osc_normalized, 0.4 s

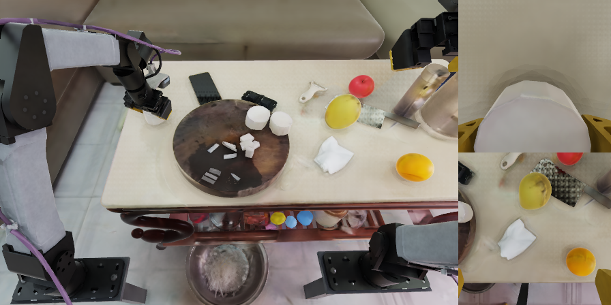R 275 -358 305, 47 1 -88, -1 -100 -1, 93. L 444 207 33, 20 -7 -98, -37 -93 -1, 65. Camera -77 -4 549, 58 -2 -82, -3 -100 1

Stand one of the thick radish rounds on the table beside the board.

[0.000, 0.000, 0.000, 0.000, 0.000, 0.000, -1.00, -0.040, -0.008, -0.048, 0.015, 0.036, -0.004, 0.49]
